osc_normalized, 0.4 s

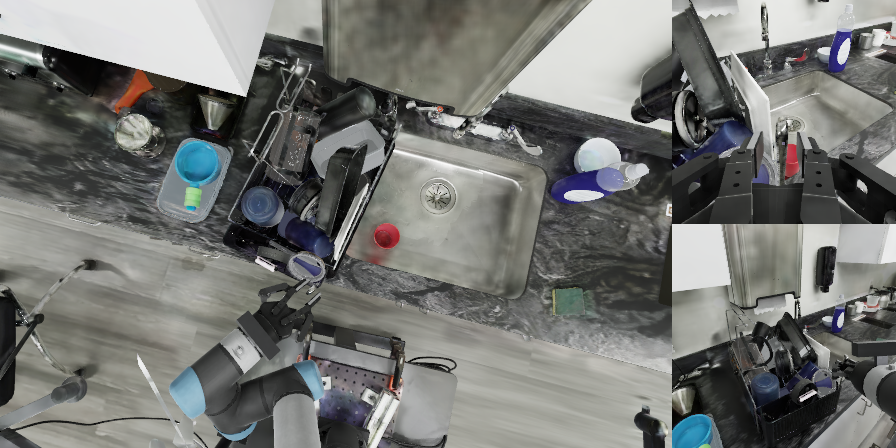R 386 167 257, 75 -53 -41, -58 -82 0, 29. Camera 455 127 1048, 11 2 -99, 25 -97 0

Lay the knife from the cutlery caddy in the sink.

[0.005, -0.006, -0.001, -0.002, -0.004, 0.000, 0.99]
